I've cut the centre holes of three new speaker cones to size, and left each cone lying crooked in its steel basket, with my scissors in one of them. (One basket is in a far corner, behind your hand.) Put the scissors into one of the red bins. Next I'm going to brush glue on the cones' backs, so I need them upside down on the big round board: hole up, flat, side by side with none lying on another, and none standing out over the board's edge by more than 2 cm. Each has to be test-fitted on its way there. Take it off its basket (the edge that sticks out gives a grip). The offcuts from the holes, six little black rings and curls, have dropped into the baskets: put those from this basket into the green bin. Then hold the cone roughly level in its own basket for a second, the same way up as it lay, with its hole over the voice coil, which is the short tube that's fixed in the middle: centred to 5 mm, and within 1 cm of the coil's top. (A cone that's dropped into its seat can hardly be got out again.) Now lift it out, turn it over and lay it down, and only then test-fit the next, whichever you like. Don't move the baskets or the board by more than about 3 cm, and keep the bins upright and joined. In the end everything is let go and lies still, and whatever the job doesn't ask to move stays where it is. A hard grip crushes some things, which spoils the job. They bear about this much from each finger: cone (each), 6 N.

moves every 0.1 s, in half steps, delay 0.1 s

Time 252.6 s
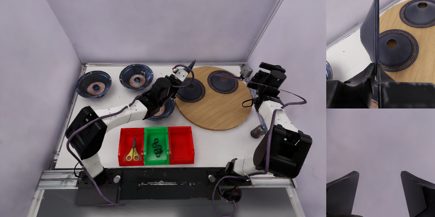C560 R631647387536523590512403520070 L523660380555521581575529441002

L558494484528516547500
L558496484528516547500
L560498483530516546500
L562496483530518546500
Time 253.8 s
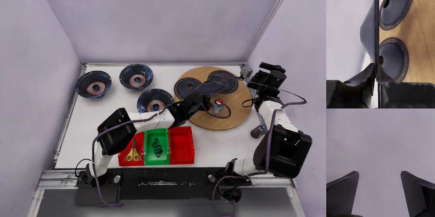C560 R631647387536523590512403520070 L554671368568528568520582447002

L553504478529512527500
L553502476528512525500
L553498478528512521500
L551496477527512519500
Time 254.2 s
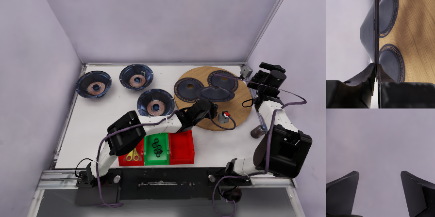C560 R631647387536523590512403520070 L561676364570530565504589454002

L549496477527510517500
L547494478526510515500
L545492477525508513500
L542492476522508512500
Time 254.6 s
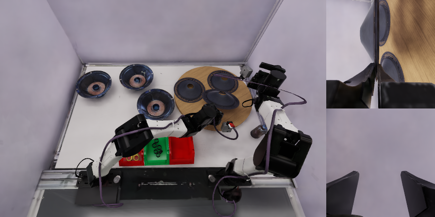C560 R631647387536523590512403520070 L568681359572531562490593464002

L539492479522506510500
L537494480521506509500
L535496481521506509500
L534498482518504508500
